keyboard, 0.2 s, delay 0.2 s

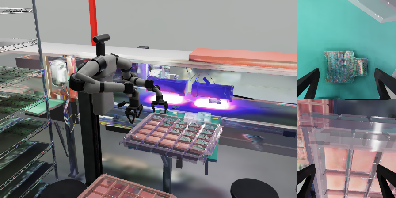R -87 693 1531, 1 100 -3, 35 3 94, 89. L 86 803 1889, 2 97 -26, -99 -1 -11, 80. Camera 833, 0 34 94, 100 0 0

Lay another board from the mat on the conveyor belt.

L> f3
